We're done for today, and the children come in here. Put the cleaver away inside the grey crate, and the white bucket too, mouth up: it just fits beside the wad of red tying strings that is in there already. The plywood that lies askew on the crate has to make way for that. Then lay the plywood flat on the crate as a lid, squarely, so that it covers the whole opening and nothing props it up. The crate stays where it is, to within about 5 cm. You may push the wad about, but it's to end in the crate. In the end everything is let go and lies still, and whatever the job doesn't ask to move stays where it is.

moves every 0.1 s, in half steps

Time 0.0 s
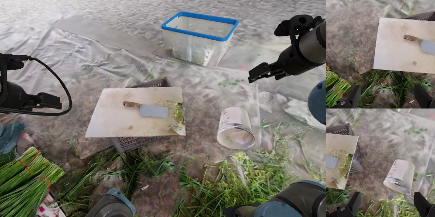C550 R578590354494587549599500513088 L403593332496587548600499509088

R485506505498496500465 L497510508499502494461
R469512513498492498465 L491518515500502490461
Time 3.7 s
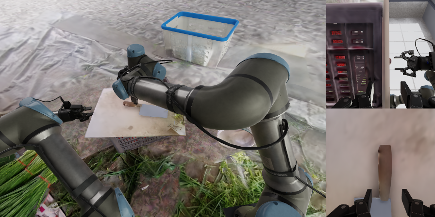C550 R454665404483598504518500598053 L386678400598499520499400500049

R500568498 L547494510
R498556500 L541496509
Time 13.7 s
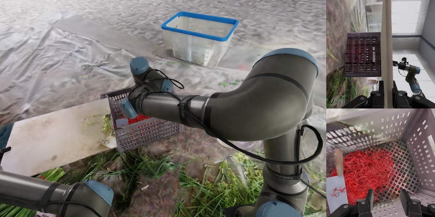C550 R472665405500594535600497508049 L297677338584500554500400500014

R645506450519518495500
R645506450519518495500
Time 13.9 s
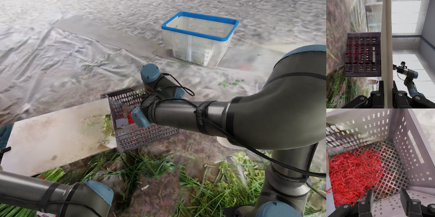C550 R486666401504591540600495502049 L297677338584500554500400500014

R645508450519518497500
R645508450519518497500
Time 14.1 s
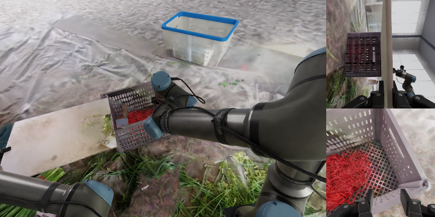C550 R496667397506589544600495497049 L297677338584500554500400500014

R645508450519518497500
R645508450519518495500
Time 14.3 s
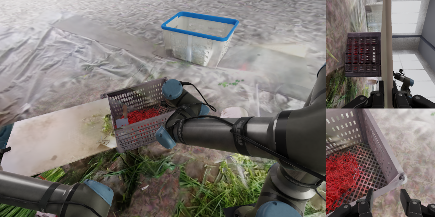C550 R512668391511586550599494490049 L297677338584500554500400500014

R645508448519518497500
R645508450519518497500
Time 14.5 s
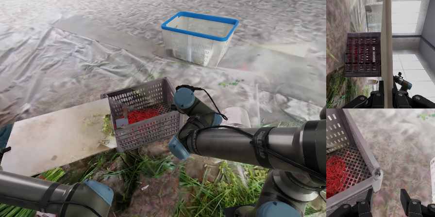C550 R526669387515583554598493483049 L297677338584500554500400500014

R645508448519518497500
R645510450519516495500
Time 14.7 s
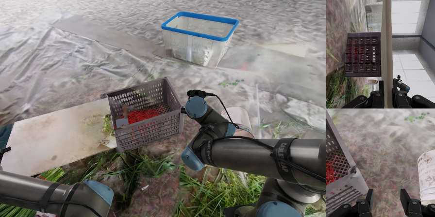C550 R539670382519579558597493478049 L297677338584500554500400500014

R645516448519516495500
R643522450519516497500
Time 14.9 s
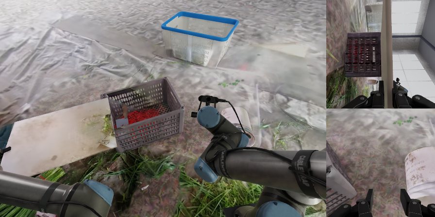C550 R552672377523575562596493472049 L297677338584500554500400500014

R634542453519518497500
R625562457517516497500
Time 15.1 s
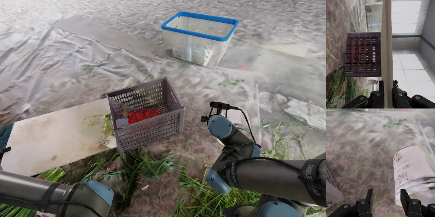C550 R564676373527571565594495467049 L297677338584500554500400500014

R591596467511512496500
R561616478506506499500
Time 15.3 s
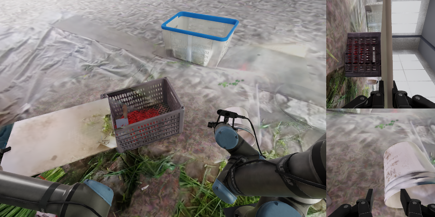C550 R571682371530569566593495464049 L297677338584500554500400500014

R524628490
R513624494
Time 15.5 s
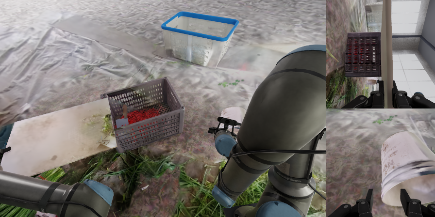C550 R574696370530568567593496463049 L297677338584500554500400500014

R500594498
R500568498
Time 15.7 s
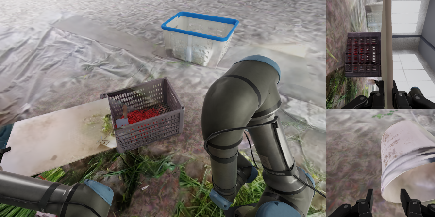C550 R574705370530568567593495463049 L297677338584500554500400500014

R500528500
R500512500
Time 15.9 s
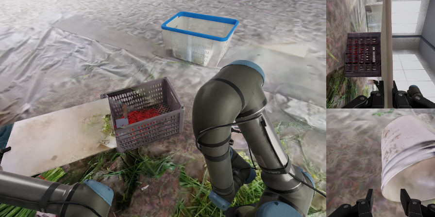C550 R574708369530568567593495463049 L297677338584500554500400500014

hold
hold
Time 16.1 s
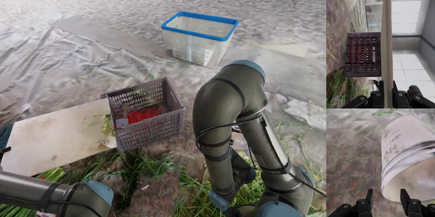C550 R574708370530568567593495463049 L297677338584500554500400500014

hold
hold
R503510507
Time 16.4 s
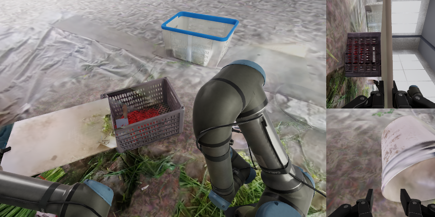C550 R574708370530568567593495463049 L297677338584500554500400500014

R504522511
R508540524500498500500
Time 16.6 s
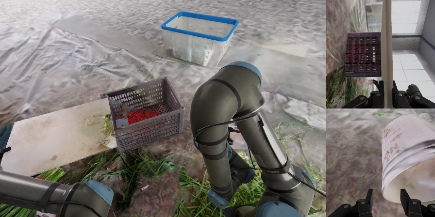C550 R575709371530568567593495463049 L297677338584500554500400500014

R509550532
R513552539
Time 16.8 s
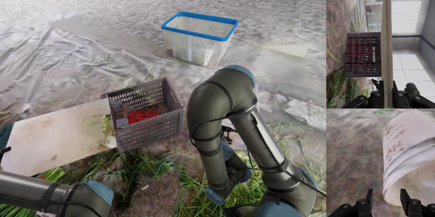C550 R575715374529568567593496464049 L297677338584500554500400500014

R513546541
R512534535
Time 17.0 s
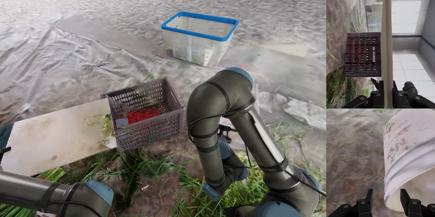C550 R577718378530568567593496464049 L297677338584500554500400500014

R509528530
R506514513500498498460
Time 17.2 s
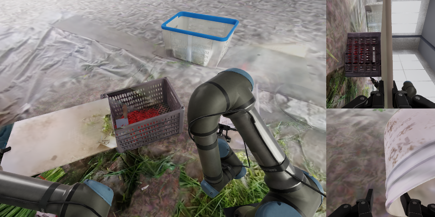C550 R577720380530568567593495464049 L297677338584500554500400500014

R503506507500498498460
R502500498500500500460
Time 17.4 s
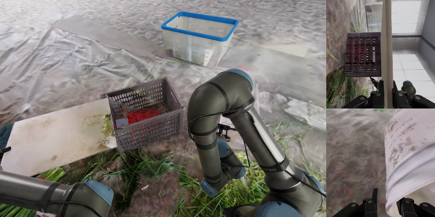C550 R577721381529568567593495464025 L297677338584500554500400500014

R502502500500500500468
R502500498500500500484
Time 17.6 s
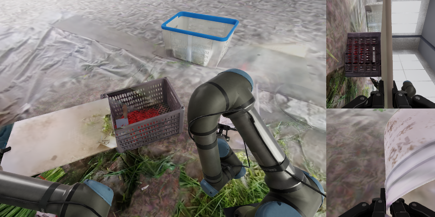C550 R577721381529568567593495464007 L297677338584500554500400500014

R500500500500500500492
hold
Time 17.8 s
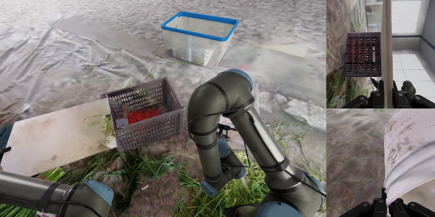C550 R578721381529568567593495464005 L297677338584500554500400500014

hold
hold
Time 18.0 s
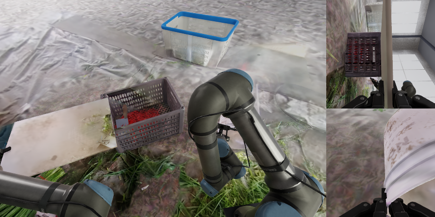C550 R578721381530568567593495464005 L297677338584500554500400500014

hold
R500482500
R500466500
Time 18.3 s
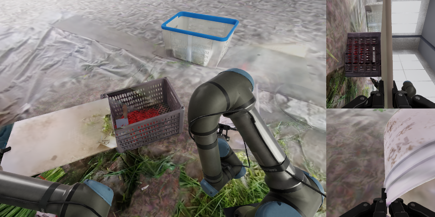C550 R577720381529568567593495464005 L297677338584500554500400500014

R504430499496496497495
R507410497493490493495
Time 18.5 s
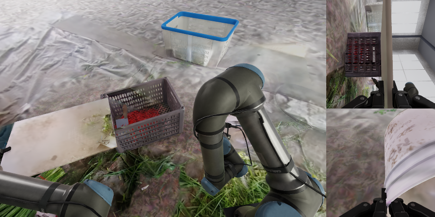C550 R578713381529569567594494466005 L297677338584500554500400500014

R516388491481476482495
R523386486470464474495
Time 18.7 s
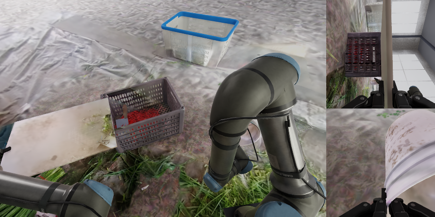C550 R578706380528570565595489471005 L297677338584500554500400500014

R529382483463456469495
R529382485463454467495
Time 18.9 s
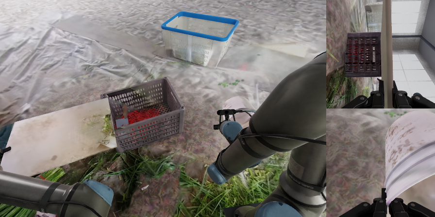C550 R581695378527575560596476486005 L297677338584500554500400500014

R529380485463454467495
R529378485463454467495
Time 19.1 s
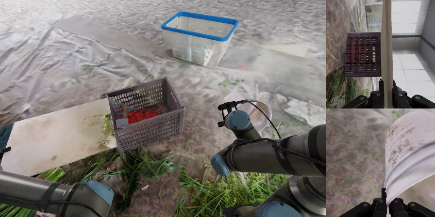C550 R585682376527580553593463509005 L297677338584500554500400500014

R529380483463454469495
R529380485465454469495
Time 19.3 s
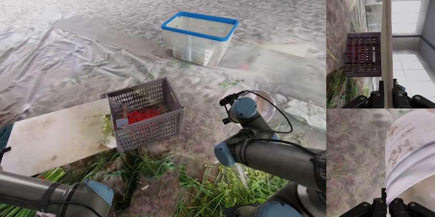C550 R587671375528584547586456527005 L297677338584500554500400500014

R531380485463454469495
R531380485463454467495
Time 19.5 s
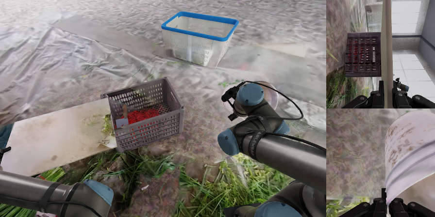C550 R590660373530586541576453545005 L297677338584500554500400500014

R525382486463454467495
R519384487465454467495
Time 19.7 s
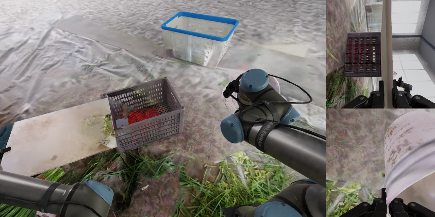C550 R592649372533587535563452561005 L297677338584500554500400500014

R490390498463454467495
R466396508463452467495
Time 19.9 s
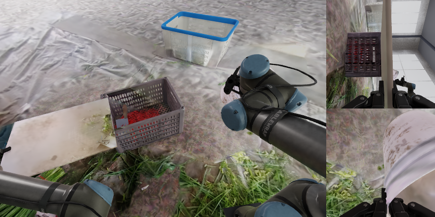C550 R591639372537588530547454575005 L297677338584500554500400500014

R418420526467458470495
R390440537470462474495
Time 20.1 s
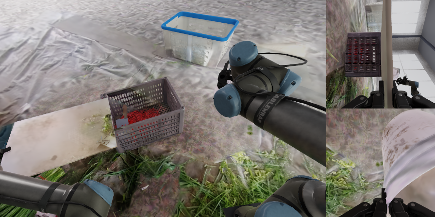C550 R584632374542587526532459585005 L297677338584500554500400500014

R363468549477472480495
R361482551482478485495
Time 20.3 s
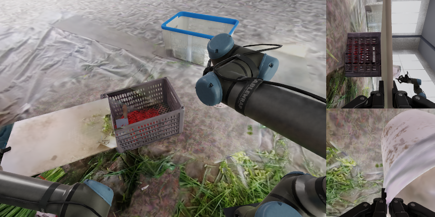C550 R571629379545586524522464591005 L297677338584500554500400500014

R359494550486484487495
R361494551488484488495
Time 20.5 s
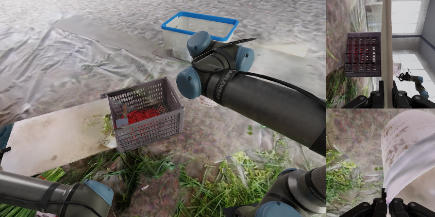C550 R562628382546586523517466592005 L297677338584500554500400500014

R361496551488484488495
R359496550488484488495
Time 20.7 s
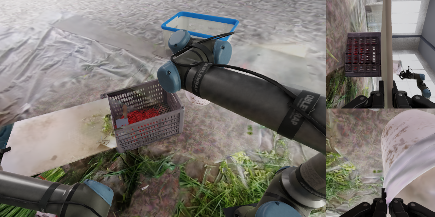C550 R546628388549584522510470595005 L297677338584500554500400500014

R359496552486484487495
R359496552486482487495
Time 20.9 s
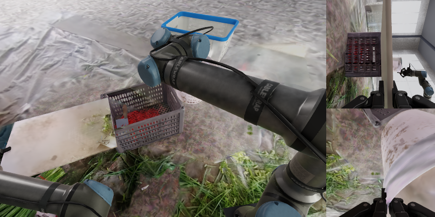C550 R532627393551583520504474597005 L297677338584500554500400500014

R359498550486482487495
R359498550486482487495
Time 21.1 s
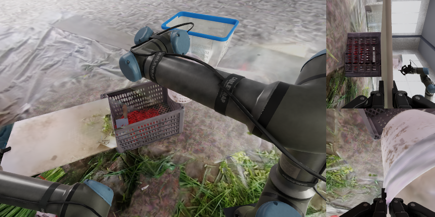C550 R520627397553582520497479598005 L297677338584500554500400500014

R359498550486484487495
R359498550486484487495
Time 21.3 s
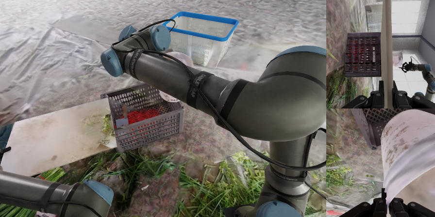C550 R507626402556581519491483598005 L297677338584500554500400500014

R370498546488486490495
R381498542490486490495
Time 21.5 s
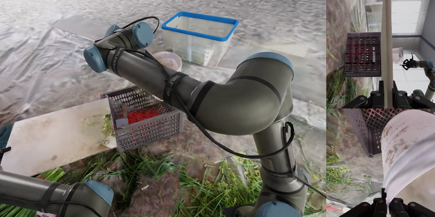C550 R495626407557580518486487598005 L297677338584500554500400500014

R416500530491490492495
R439500522493492495495
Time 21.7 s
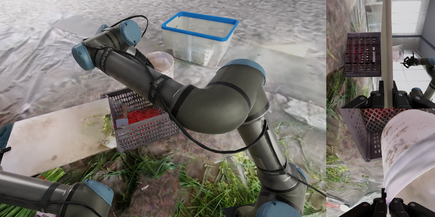C550 R487626409559579518483490598005 L297677338584500554500400500014

R474500512
R487502504
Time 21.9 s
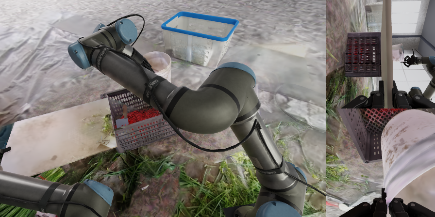C550 R485626410559579518481492598005 L297677338584500554500400500014

hold
hold
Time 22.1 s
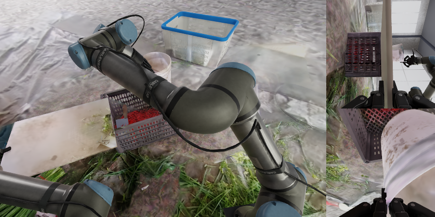C550 R485626410559579518481492598005 L297677338584500554500400500014

hold
hold
R500518500502500500495
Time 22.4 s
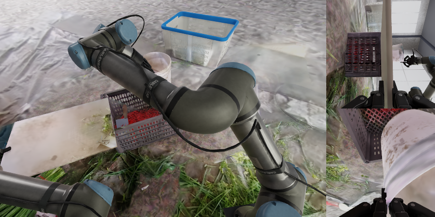C550 R484626410559579518481492598005 L297677338584500554500400500014

R500536500504498503495
R500574500505498507495
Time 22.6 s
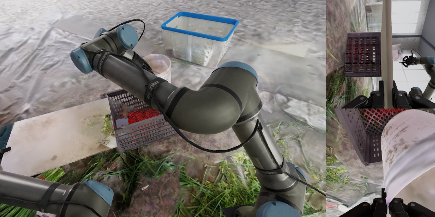C550 R484629410559579518481491598005 L297677338584500554500400500014

R498600500504498511495
R500630500504498511495
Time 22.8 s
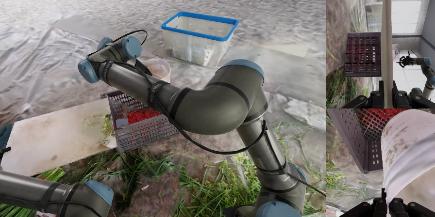C550 R484638410556580520481489597005 L297677338584500554500400500014

R502640500506496511495
R504638503510498504495
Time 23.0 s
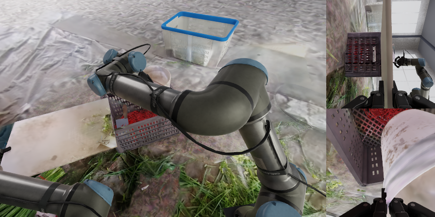C550 R484654410552582523480486597005 L297677338584500554500400500014

R503630505511498498495
R503626507510500492495
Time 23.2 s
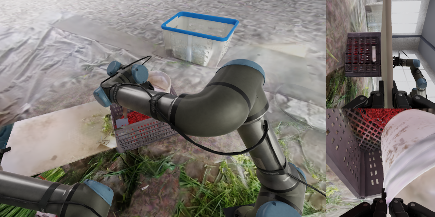C550 R484666411553581526480483596005 L297677338584500554500400500014

R505630505510500490495
R505610505508500489495
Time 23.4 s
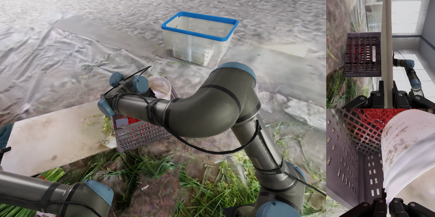C550 R485677411556578528479480596005 L297677338584500554500400500014

R503592505507500493495
R503572505
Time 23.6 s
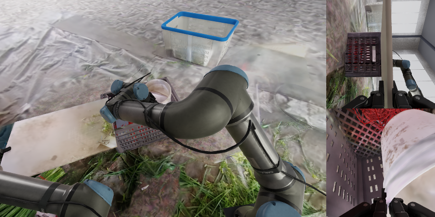C550 R485685411557576530479479595005 L297677338584500554500400500014

R503566505
R503552505498500500495
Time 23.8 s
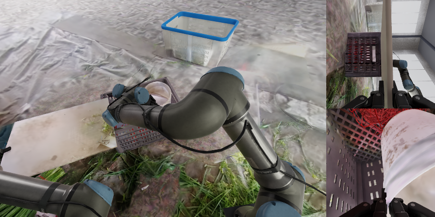C550 R485691412557576530479479595005 L297677338584500554500400500014

R503542505496500501495
R502524500493500505495
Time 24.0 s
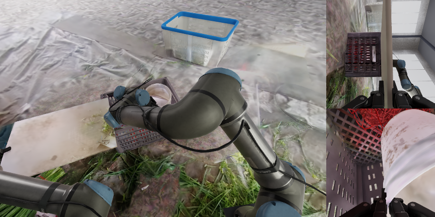C550 R485694412557577529479480596005 L297677338584500554500400500014

R498512500490500508495
R500506498490500510495
